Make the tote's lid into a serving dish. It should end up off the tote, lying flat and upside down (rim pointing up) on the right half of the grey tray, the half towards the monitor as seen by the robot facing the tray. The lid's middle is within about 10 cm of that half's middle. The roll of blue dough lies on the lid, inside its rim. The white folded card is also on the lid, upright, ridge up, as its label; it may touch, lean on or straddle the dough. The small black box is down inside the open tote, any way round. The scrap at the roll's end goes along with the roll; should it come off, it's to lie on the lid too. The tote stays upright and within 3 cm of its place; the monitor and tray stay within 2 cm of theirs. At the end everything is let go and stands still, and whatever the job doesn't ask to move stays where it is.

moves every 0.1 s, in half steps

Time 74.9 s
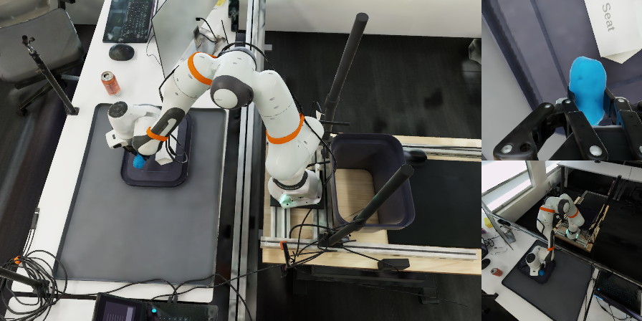C563 R398847428500600500594500465036e496714427

R482578509
R483572503
R480550504
R481530507505498504490
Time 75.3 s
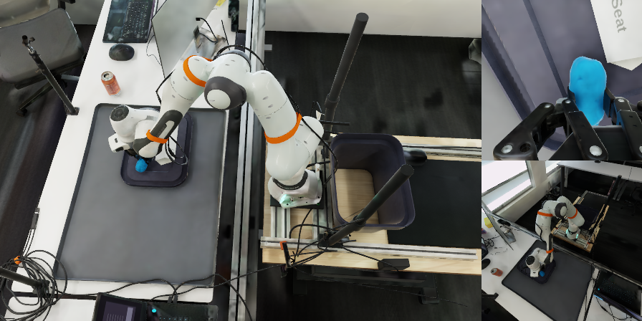C563 R398856428502600497594497465036e492719429

R481516507505498504490
R482510509507498503490
R485510508507498503490
R488510507505498503490
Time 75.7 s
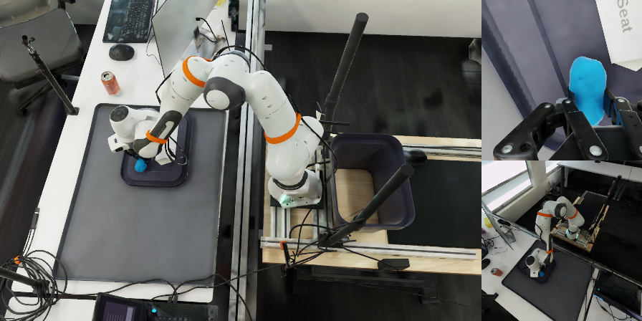C563 R397856429501600498594498466036e491720429

R488510506
R492510503
R495506502
R497504501
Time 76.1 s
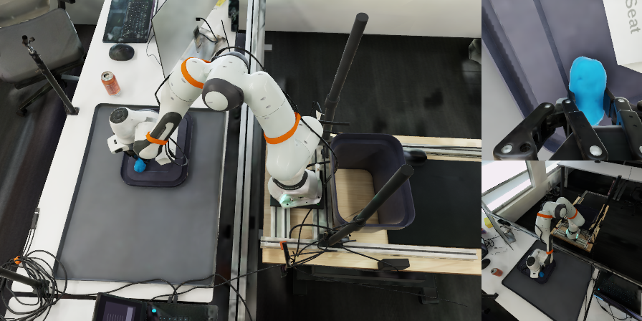C563 R396857429500600500594499466036e490721429

hold
hold
hold
hold
hold
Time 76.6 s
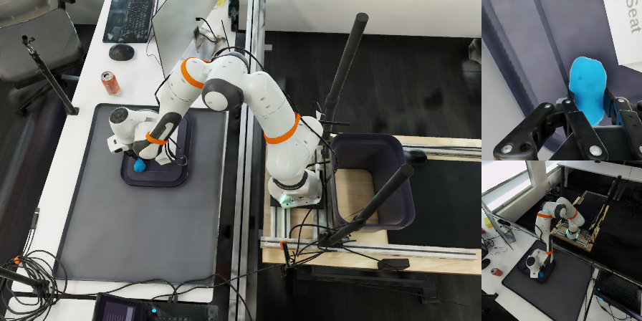C563 R395857429500600500594500466036e490721429

R503498499500500500522
R503498499500500500522
R503498499500500500522
R503498499500500500516
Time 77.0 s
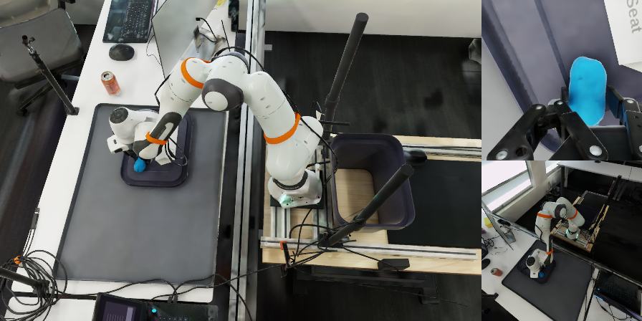C563 R395857429500600500594500466054e490721429

R503500499500500500507
hold
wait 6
R504484500509502500500
R505470498517504501500
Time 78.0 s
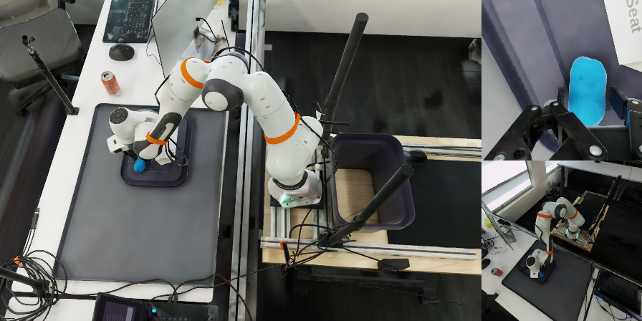C563 R395857429500600501594500465058e490720428

R516436490530506503500
R528404482542506504500
R558376461547506504500
R586356445549504503500
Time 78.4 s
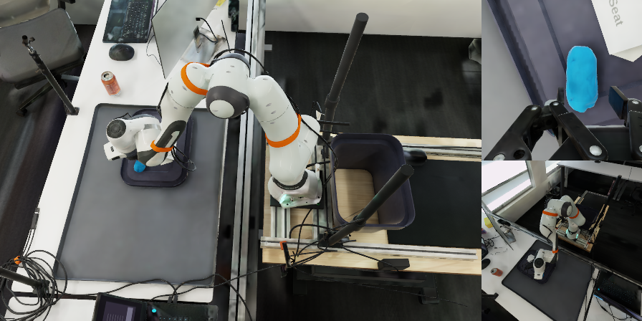C563 R396847424497598519593510464058e494713418

R614354432544502501500
R632358427539500501500
R643370426531498499500
R649380424526496497500
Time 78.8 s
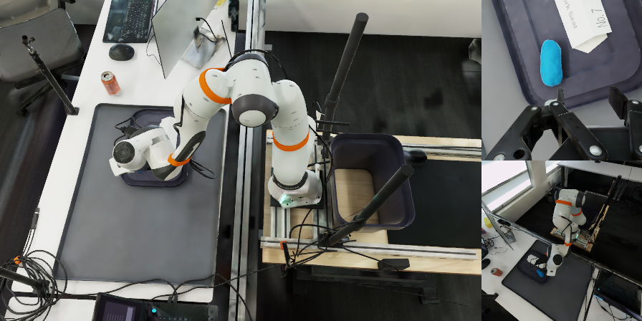C563 R410828410495593536593517468058e511699404

R650388421520492496500
R650392416514492493500
R652394413511490492500
R651396410508486488500
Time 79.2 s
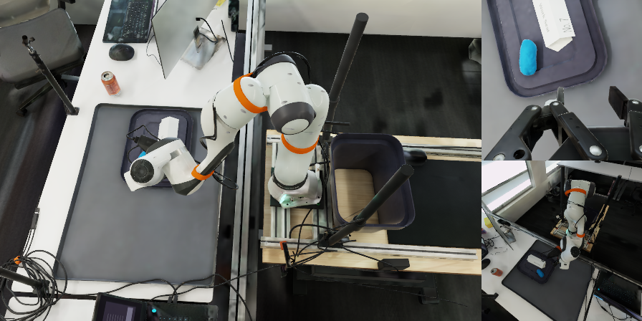C563 R429813395494590542595518474058e532692395

R651396410505482485500
R648396411503480484500
R646396412501478483500
R641396412500476480500
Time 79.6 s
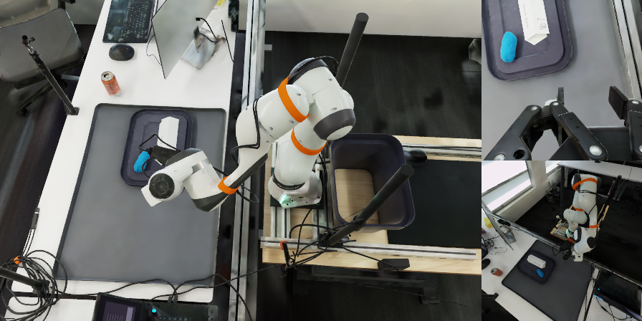C563 R448798380496590544598513483058e554691391

R641398412498474477500
R639398411496472476500
R637398408492470474500
R633396406490468473500
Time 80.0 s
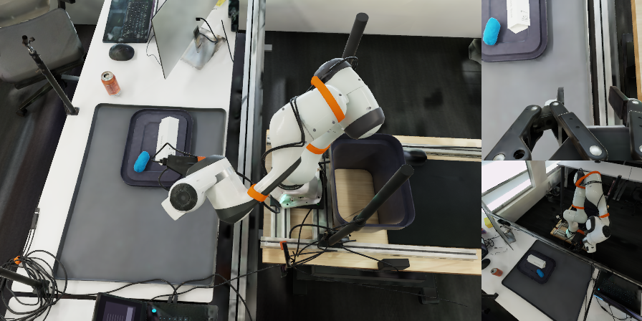C563 R468784367499590543600503495058e571694394

R632394403490466471500
R632394403490466471500
R634394404488464470500
R634396404486462469500
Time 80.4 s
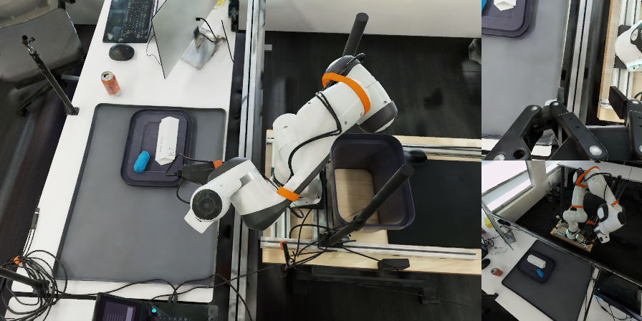C563 R484771355502591540599494509058e579696398

R636396405486462469500
R636396405486460469500
R639396407486458469500
R639396409485458471500
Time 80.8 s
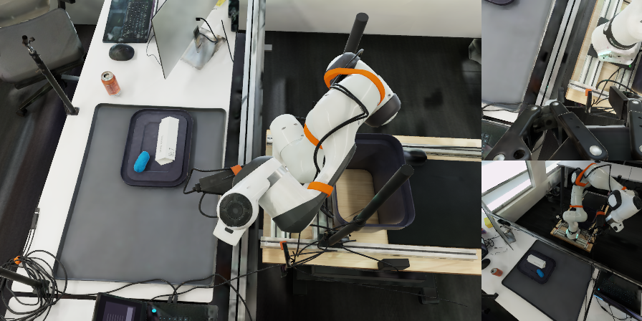C563 R504757342506593535595484527058e581697403

R642398410484456473500
R643398413484456473500
R647402415483454474500
R649404415482454476500
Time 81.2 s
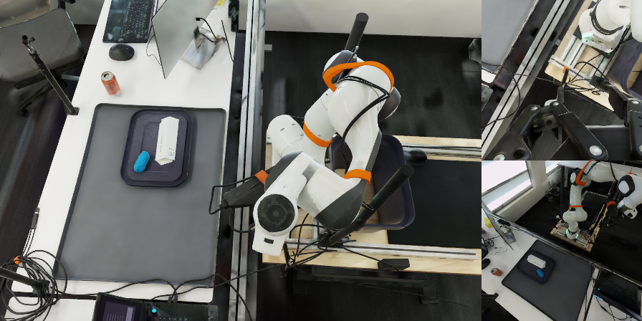C563 R527742328508596528585478549058e581697406

R652410417484452477500
R656414419485452480500
R659422421487450481500
R663430422488450483500
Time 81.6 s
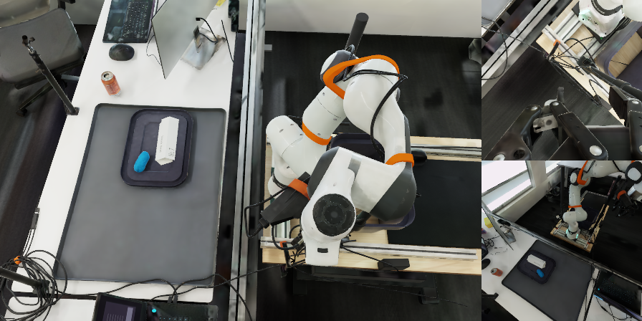C563 R549731317507598521571480568058e580697408

R668444427489450486500
R672456431490450489500
R678480438493450492500
R679496441493452497500
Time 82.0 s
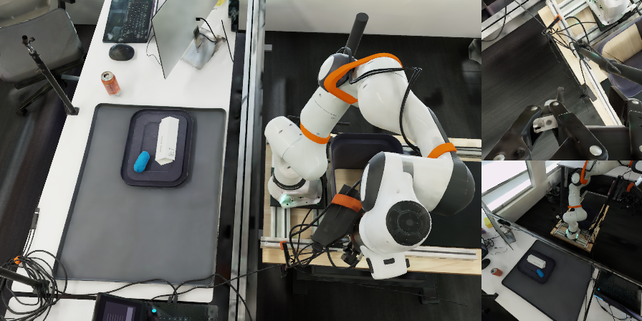C563 R574728308503599517552484584058e579697407

R677524449494454499500
R674542454495458502500
R668564469496462503500
R661580479499464506500
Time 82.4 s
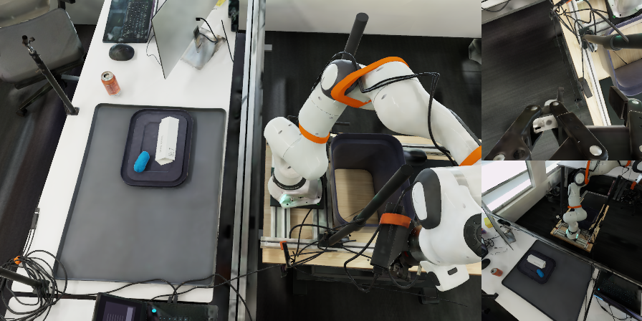C563 R599736303494599513535490593058e581697406

R648596491501468507500
R639610497502472510500
R622622505503476512500
R613628509502478514500
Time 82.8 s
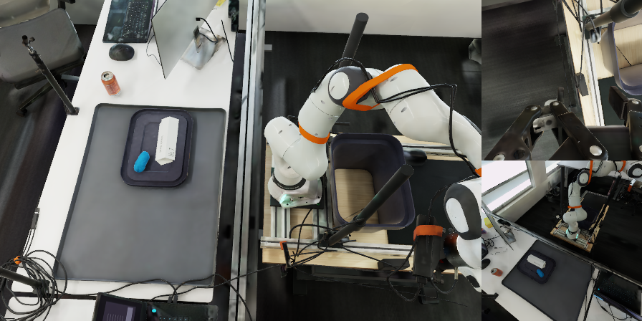C563 R618751304487598512524492597058e585699405

R604634514502480514500
R598636518500482513500
R590642520499484515500
R589646522499486517500
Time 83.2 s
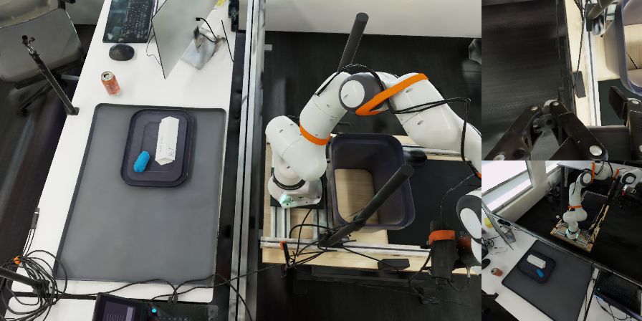C563 R636775309477597511514493599058e592704405

R588652524499488515500
R588656524499488515500
R582660523498490514500
R579664524498488514500
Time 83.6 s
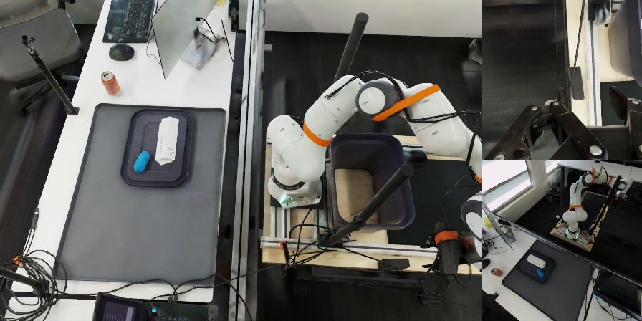C563 R646795314468595508509494599058e601711406

R571668523498488514500
R567670523496486514500
R552660516497486512500
R541650511496486509500
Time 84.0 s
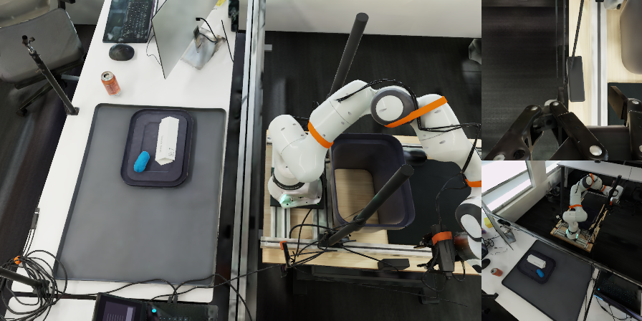C563 R653821319459591504503497600058e612723409

R528616502497488505500
R520588496499490502500
R518550495503492499500
R521524497504494495500
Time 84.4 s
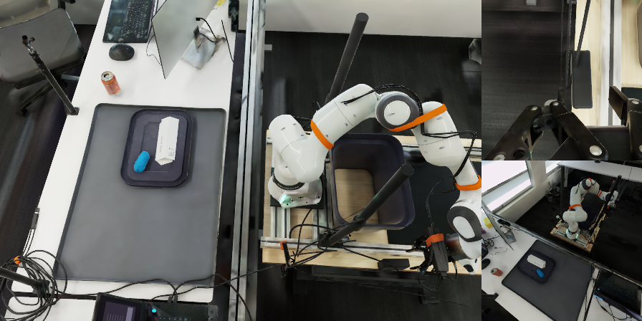C563 R653837320453588498498502600058e618732411

R524510500506496492500
R526504501509496491500
R525504503509496491500
R525504503509498491500
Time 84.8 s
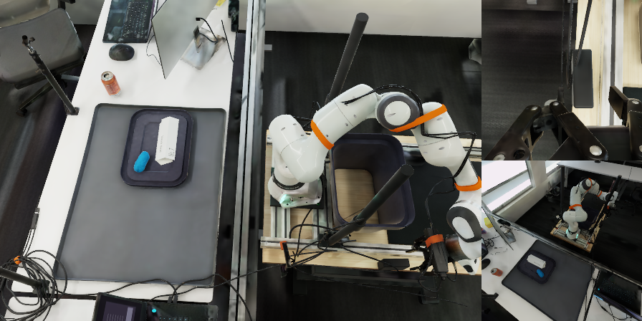C563 R654837319454589498497501600058e618733411

R523502502506498492500
R519502502504498495500
R512500503
R506500505
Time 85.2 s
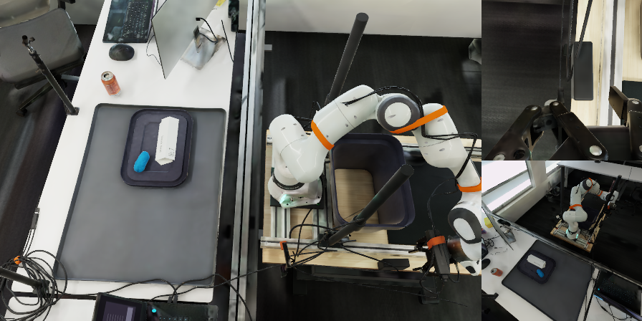C563 R656838319457590499496500600058e618733410

R503500504
hold
R496498503
R496498503
R496498503
R496498503
R496498503
R496498503
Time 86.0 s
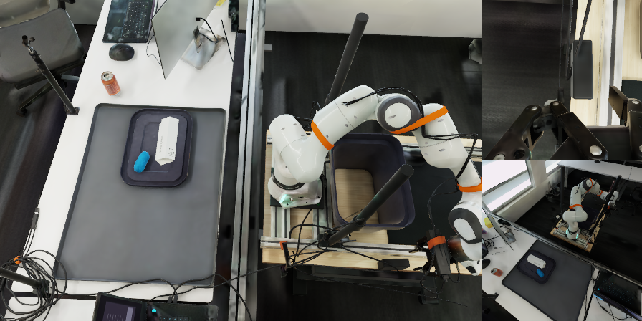C563 R656838319457590499496499600058e618733410

R496498503
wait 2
R504512502
R508528502
R506556501
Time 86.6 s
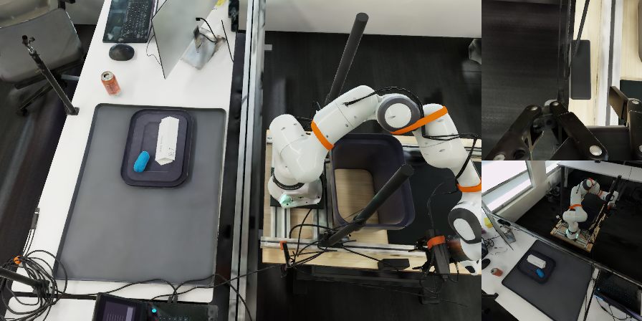C563 R656839321456590500496498600058e619733410

R505578498
R496586489
R485586484493502501500
R480574482493500501500
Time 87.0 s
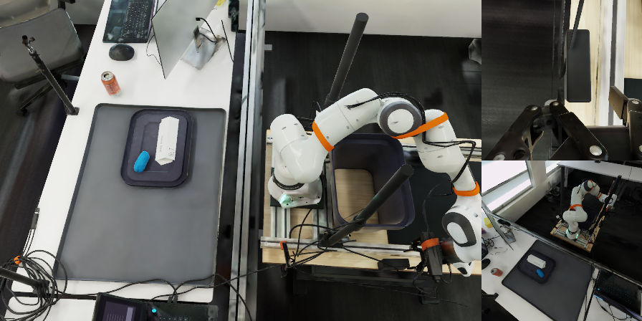C563 R656849322457590503497496600058e620736408

R480562482493500501500
R488542483493498501500
R494526484494498499500
R499518484494498499500
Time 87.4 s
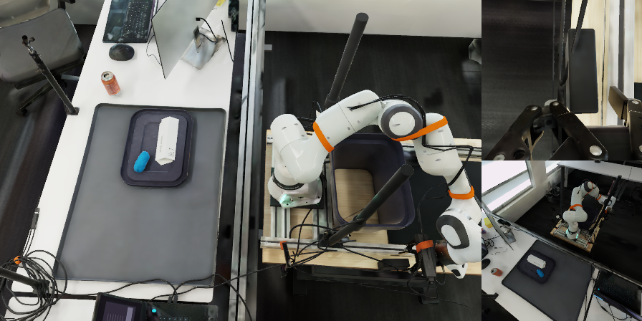C563 R654854322456590503498496600058e622739408

R501514485494498499500
R499514484494498499500
R501514485494498499500
R498514486494498499460
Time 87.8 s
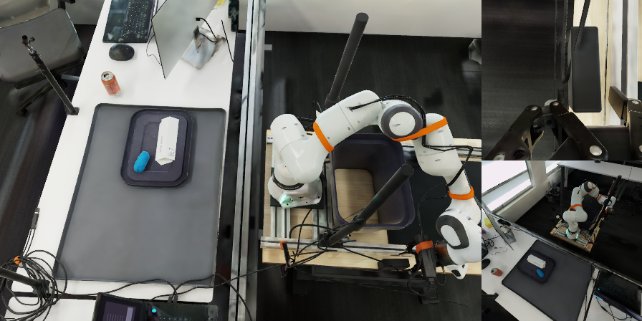C563 R654855321456590502498497600056e622739408

R498510490496498500460
R497506496497498501460
R498502499500498500460
R501498503500498500464
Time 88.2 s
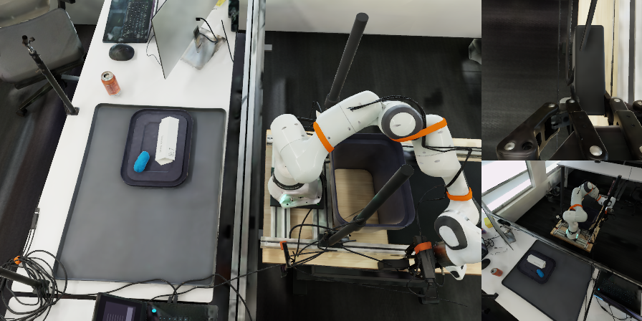C563 R653856320456590500498499600028e622741408

R501498503500498500471
R501498503500500500473
R501498503500500500473
R501498503500500500473
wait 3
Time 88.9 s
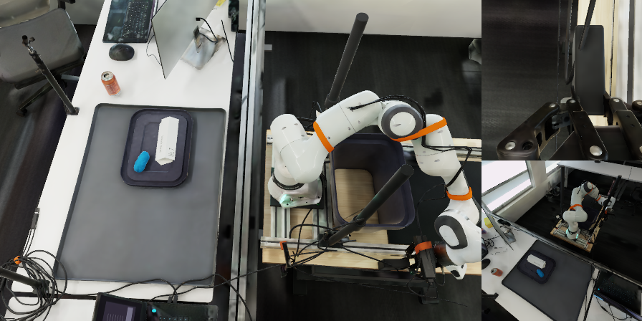C563 R654856320456590500497499600027e622741409

hold
R515492501
R531488504
R554462503
R570440502
